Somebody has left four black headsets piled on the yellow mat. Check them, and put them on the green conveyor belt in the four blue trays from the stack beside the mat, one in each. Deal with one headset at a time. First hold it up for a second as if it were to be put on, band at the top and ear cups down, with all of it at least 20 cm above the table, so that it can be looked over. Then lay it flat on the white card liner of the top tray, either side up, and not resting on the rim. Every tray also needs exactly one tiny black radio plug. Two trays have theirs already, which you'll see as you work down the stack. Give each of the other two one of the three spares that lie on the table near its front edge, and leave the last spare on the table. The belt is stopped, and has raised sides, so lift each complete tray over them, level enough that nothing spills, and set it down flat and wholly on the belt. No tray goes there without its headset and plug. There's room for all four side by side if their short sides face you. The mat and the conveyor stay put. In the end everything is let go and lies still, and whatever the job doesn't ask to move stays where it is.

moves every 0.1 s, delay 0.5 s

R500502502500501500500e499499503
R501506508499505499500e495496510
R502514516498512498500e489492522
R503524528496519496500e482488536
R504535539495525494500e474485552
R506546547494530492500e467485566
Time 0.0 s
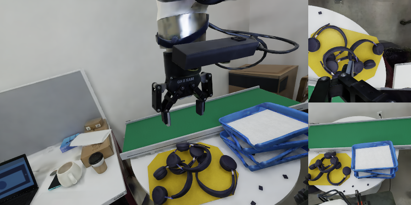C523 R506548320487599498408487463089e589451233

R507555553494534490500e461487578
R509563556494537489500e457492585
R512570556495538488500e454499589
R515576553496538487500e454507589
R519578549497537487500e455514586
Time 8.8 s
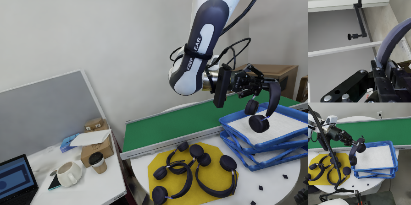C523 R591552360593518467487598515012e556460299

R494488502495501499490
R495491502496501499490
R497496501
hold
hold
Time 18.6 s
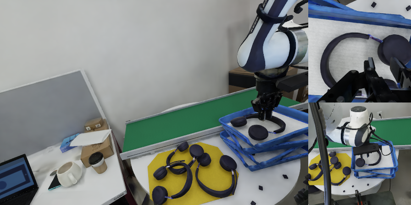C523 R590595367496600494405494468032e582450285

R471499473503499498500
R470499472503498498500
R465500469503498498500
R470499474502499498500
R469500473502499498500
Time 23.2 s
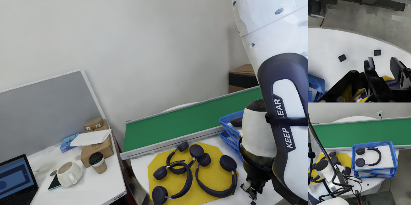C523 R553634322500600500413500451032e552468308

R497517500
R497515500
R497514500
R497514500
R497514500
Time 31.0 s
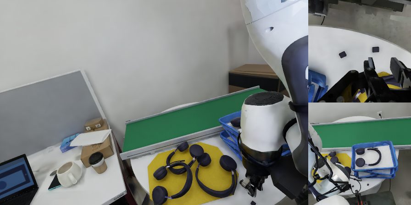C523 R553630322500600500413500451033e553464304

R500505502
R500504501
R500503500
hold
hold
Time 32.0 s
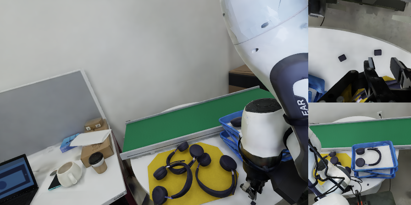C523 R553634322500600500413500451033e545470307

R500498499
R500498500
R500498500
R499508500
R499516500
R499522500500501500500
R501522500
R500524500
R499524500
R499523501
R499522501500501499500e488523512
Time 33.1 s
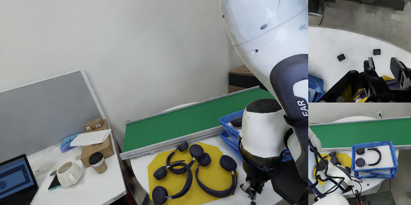C523 R553635322499600500413499451033e545472307

R499521501e490521512
R499519500
R501518501
R503515501
R503513501
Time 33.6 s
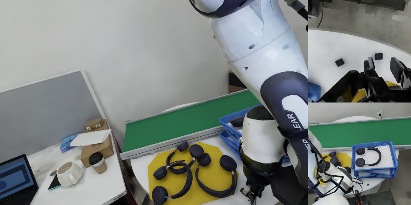C523 R553640322499600500412499452033e540478311

R503510501
R502509501
R502508501
R502507501
R502506500
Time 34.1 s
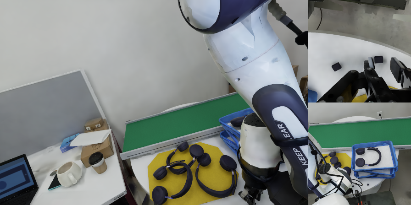C523 R552644322499600500411500454033e537482313

R502505500
R501503500
hold
hold
hold
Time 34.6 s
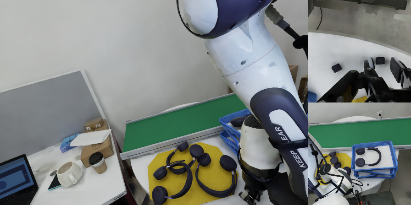C523 R553645322500600500412500453033e537484314

hold
hold
hold
hold
hold
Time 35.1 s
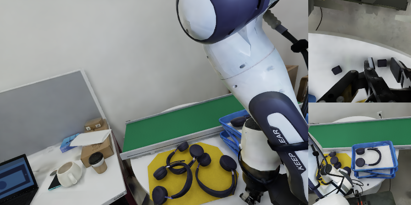C523 R553647322500600500412500452033e537486315

hold
R500498500500501500468
R500498500500501500468
R500498500500501500470
R500498500500501500481
R500498500500501500488
R500498500500501500488
R499498500500501500488
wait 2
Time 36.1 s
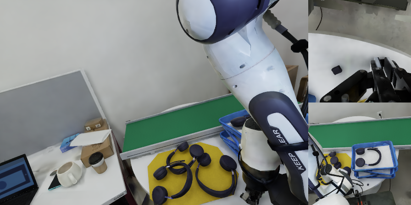C523 R553647322500600500412500452013e537486315

hold
R501499498
R499480504
R497461510
R495443515
R494429518
R495422519500502500490
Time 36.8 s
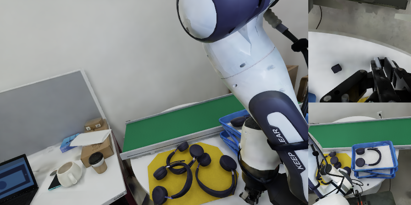C523 R553646322499600500412499453013e538484314

R496419519501503500490
R500418518501505499490e567435398
R502417517500505497490e523446377
R502413513499506496490e496457363
R502428505498504497490e486468381
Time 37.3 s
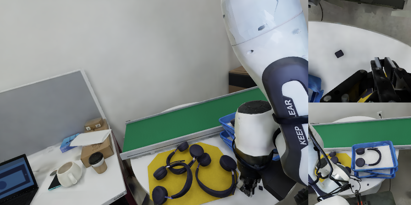C523 R550635325499600499411499454013e551470308

R500422503498506498490e481476374
R501437499498504499490e482485396
R501453498e485492422
R501471499
R501488498501497499490
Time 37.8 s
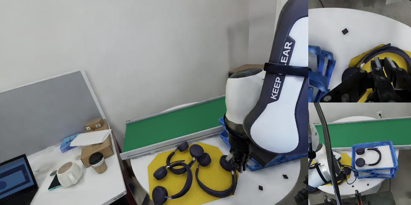C523 R548614334499600500408499462013e572452288

R500497498500497500490
R497501499499497500490
R496501501499497501490
R495500502
R495500502
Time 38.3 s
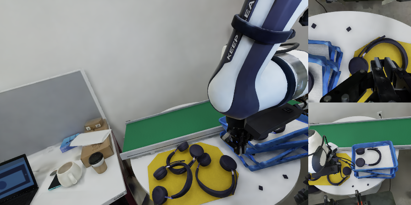C523 R548597335500600499405500468013e568447260

R495500502
R496500502
R497500501
R498501501
R498501500
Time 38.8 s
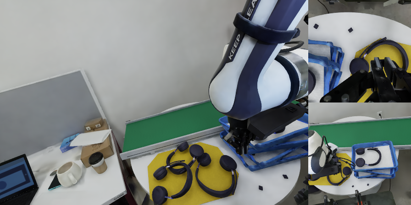C523 R549597334501600499406500466013e568447258

R499502500
hold
hold
hold
hold
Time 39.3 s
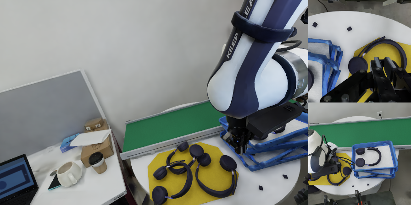C523 R548596334500600499406500465013e568447258

hold
hold
R512500511
R523500521500502499490
R533500530
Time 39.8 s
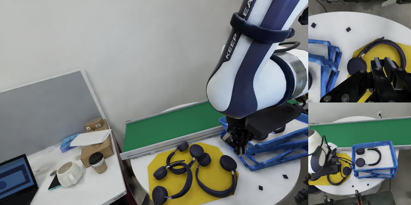C523 R548597334500600498406499465013e568447260

R529502526
R529503527499502500490
R529504527
R533504531499501500490
R527503526
R528504527499501500490
R529504528
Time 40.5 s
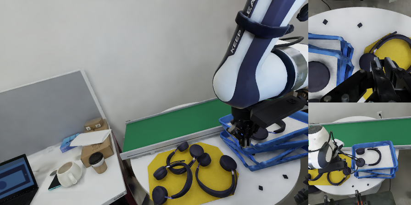C523 R556596341501600499405500468013e569447264

R532503531499501499490
R526503525
R527504526498501500490
R528504527498501500490
R533503531498501499490
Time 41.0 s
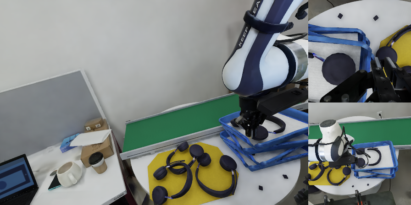C523 R567597351500600499404500472013e574447273

R528503526
R528504527498500499490
R529505528498501499490
R532505531
R526504525
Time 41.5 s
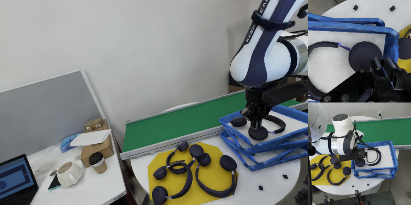C523 R578597361500600499403500475013e579449281

R525512525498500499490
R523519523
R520521521498500499490
R515526516
R509526512
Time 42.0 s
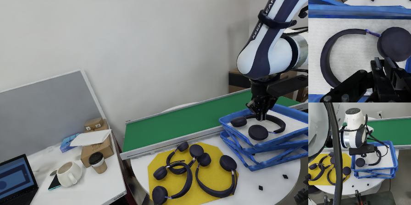C523 R590597371500600498402500478013e586452288

R504525509
R501521508
R499518508
R499514508
R498512507502501498490
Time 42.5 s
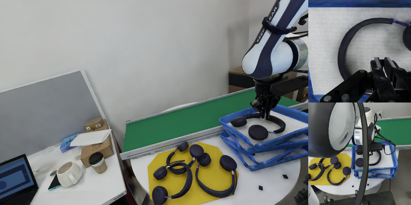C523 R598603378500600496402499479013e592456296

R498511507502501498490
R498511507502501498490
R498510507502501498490
R497508507502500498490
R497505506502500498490
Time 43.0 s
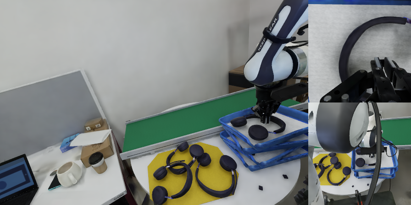C523 R600610379499600494402498478013e595460302

R497503506502500498490
R497501505503500498490
R497501505503500497490
R497501504502500497490
R496501502
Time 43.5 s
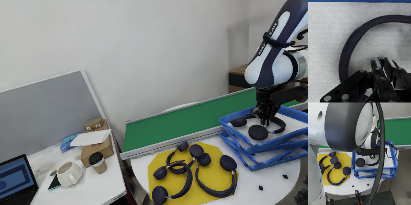C523 R600613379499600494402498479013e596462304

R496501501
hold
hold
R502500498
R501500498
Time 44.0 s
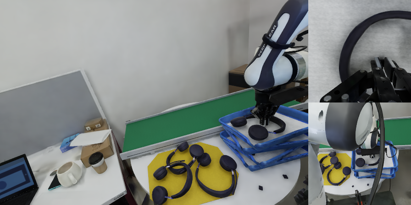C523 R600613380501600496402500478013e596462305

hold
hold
hold
hold
hold
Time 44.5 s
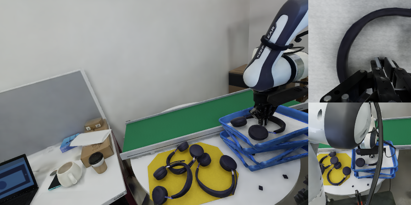C523 R600614381502600496402501479013e595462306

R500498500500500501514
R500498500500500501511
R500498500500500501511
R500497500
R499480501
R499463502
R494450499500500498500
R489443494500499496500
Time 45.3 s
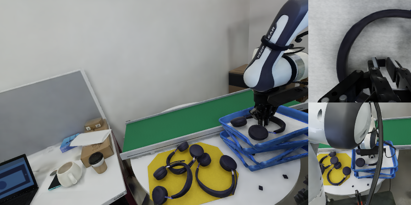C523 R600614380502600496402501479023e595462305

R475453487500499492500
R463466481500499488500
R465480480499500489500
R462490480500500487500
R464495482501501486500
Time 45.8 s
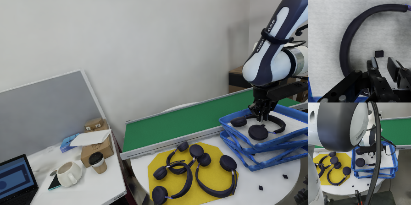C523 R599607383501600498402501480024e594460302

R467497485501501486500
R464497485501501485500
R465497487501501484500
R467496488502501484500
R477496492502502488500
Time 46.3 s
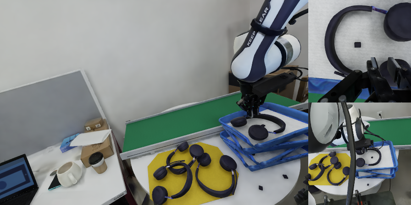C523 R586597380513599501403513477024e585454294

R481496494502502489500
R487496497501502490500
R488497498501501490500
R488497500501501491500
R489498501501501492500
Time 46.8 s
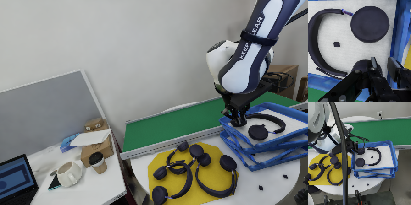C523 R571599375528596504407528477024e578453293

R491499502500501493500
R492500502500501494500
R493501503500501494500
R492502503500501494500
R493502503500501494500
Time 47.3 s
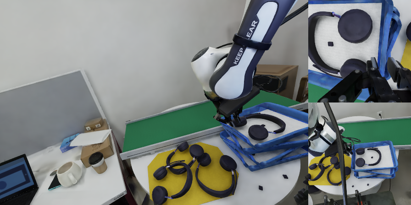C523 R565598373535593506409536478024e575453293

R496501504500501495500
R498501504500501495500
R501500505500501496500
R501500505499501496500
R501500504499501497500
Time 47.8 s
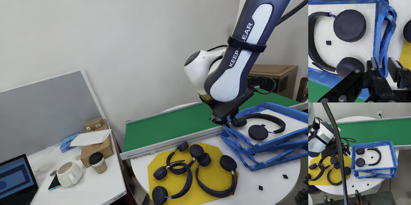C523 R561598372540592507411540478024e573454294

R501500504499501497500
R500501504
R500501503
hold
hold
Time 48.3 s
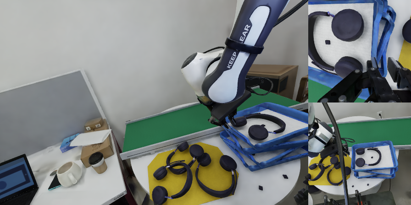C523 R560598372541591507412542478024e573454294

hold
hold
hold
hold
hold
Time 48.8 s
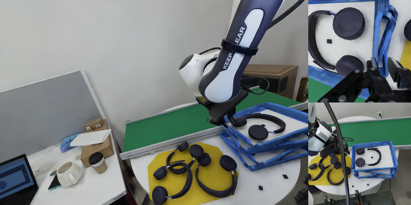C523 R560598373543590506413544479024e572455296

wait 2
R507510500500500500508
R511520502500500500508
R513527502500500500506
R508526501
R503525501
R501522503
R500520504501500503500
R500518505501500503500
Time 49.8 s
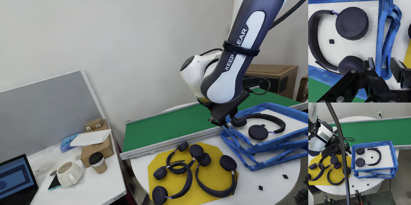C523 R562600373545589506413545479032e573456297

R499517504500500503500
R498515504500500503500
R499515504500500503500
R499515504501500503500
R499514504501499503500
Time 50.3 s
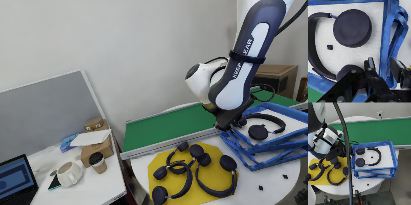C523 R566607373546588506414546479032e573459302

R498511503501499503500
R496508503500500503500
R495506503500500503500
R494505503500500503500
R494505502500500503500
